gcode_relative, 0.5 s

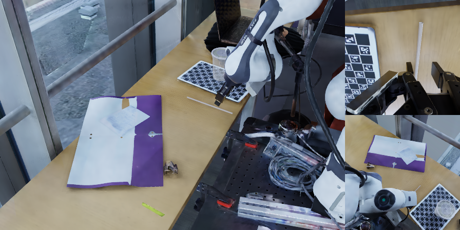R 462 -267 46, 34 -3 -94, 7 100 0, 33. Camera 118 752 826, 37 -69 -63, -88 -48 0

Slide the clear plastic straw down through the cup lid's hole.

G91 G1 X0.2 Y-0.5 Z-11.6 A0.0 B0.0 C0.0 S33.6
